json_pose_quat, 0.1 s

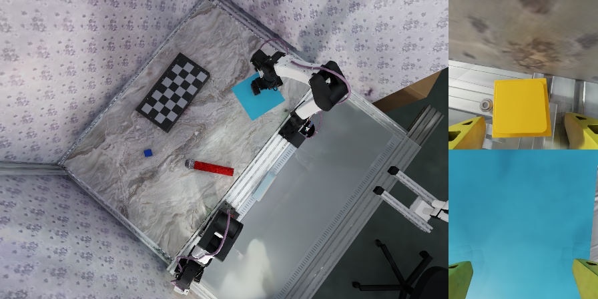R 215 -334 30, -4 1 -100, -49 -87 1, 81. L -44 566 15, -17 66 -73, 97 24 0, 63. Camera 113 105 1087, 7 -8 -99, -78 -63 0
{"right": {"position": [0.215, -0.334, 0.030], "rotation": [0.002, 0.967, -0.254, -0.020], "gripper": 0.081}, "left": {"position": [-0.044, 0.566, 0.015], "rotation": [0.290, -0.572, -0.734, -0.225], "gripper": 0.063}}

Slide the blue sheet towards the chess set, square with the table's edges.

{"right": {"position": [0.224, -0.333, 0.005], "rotation": [0.002, 0.968, -0.249, -0.004], "gripper": 0.080}, "left": {"position": [-0.048, 0.574, 0.018], "rotation": [0.317, -0.557, -0.729, -0.240], "gripper": 0.062}}
